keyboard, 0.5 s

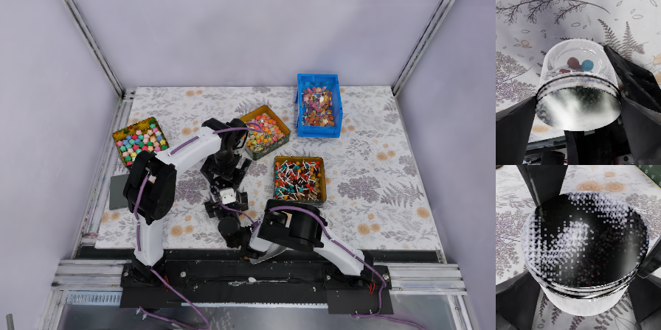R -98 943 424, -26 7 96, 97 -1 26, 83. L -95 892 443, 3 100 1, 91 -3 -41, 87. Camera 960, -1 87 50, 100 2 0

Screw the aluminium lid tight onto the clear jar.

R> w1 x13 L> a4 r36 s1 i2 q8 l1 z11
